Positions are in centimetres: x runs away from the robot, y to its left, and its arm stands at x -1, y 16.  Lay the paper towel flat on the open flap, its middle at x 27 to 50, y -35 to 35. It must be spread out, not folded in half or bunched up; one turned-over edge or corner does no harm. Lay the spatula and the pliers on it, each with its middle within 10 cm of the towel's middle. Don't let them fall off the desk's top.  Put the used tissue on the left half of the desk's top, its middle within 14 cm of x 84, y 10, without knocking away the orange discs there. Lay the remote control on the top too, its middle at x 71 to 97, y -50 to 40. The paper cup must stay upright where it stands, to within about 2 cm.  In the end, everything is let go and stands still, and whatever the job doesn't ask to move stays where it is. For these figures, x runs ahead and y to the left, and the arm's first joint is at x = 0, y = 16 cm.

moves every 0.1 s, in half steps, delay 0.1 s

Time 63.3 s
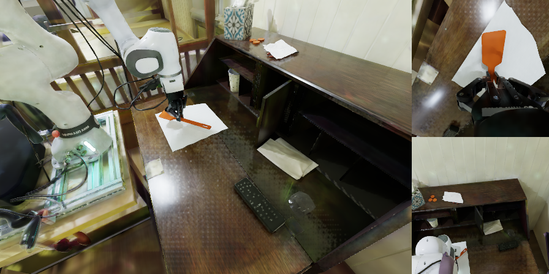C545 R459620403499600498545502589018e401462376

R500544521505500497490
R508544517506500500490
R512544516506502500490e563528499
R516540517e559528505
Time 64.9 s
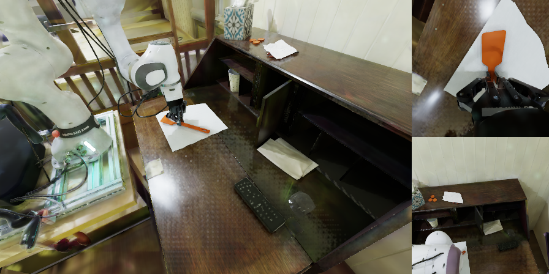C545 R459630406500600500546500589018e413467376

hold
R498496499
R499496498
R499496498
R499496498
R499496498
R499496498
R499496498
R499496498500500500518
R499496498500500500518
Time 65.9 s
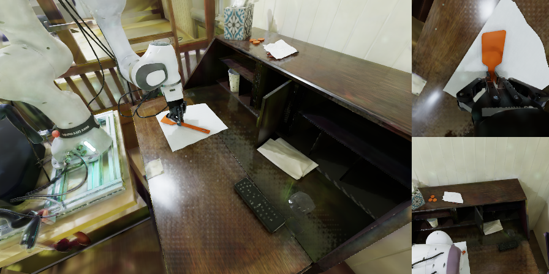C545 R459630406500600500546500589018e413467376

R499496498500500500518
R499496498500500500510
R496498499
R496500499
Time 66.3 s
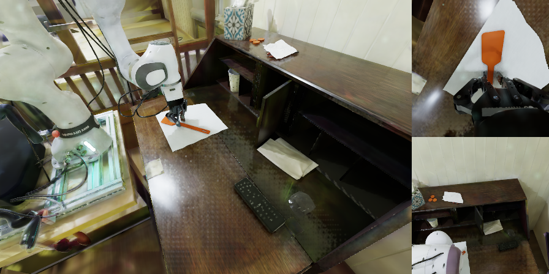C545 R459629405500600500546500589036e413467376

hold
hold
hold
hold
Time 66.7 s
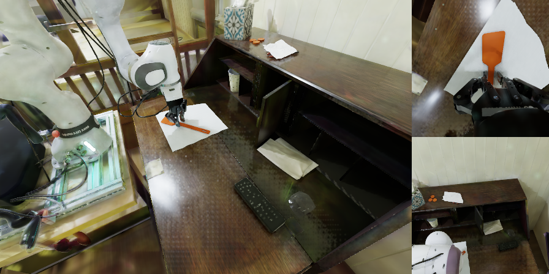C545 R459629405500600500546500589036e412466376

R501472498
R503444497
R527424456495504496500
R550414413490508491500
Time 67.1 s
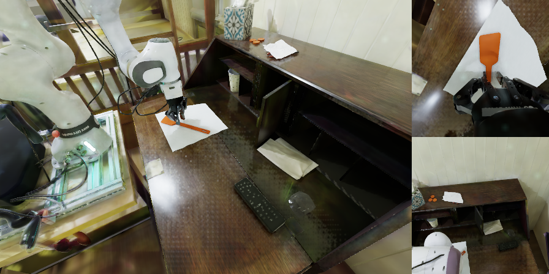C545 R460625406500600502548498588036e408464375

R572434373485512485509
R582458353484516485509
R588482348484518485511
R594496348485520485505
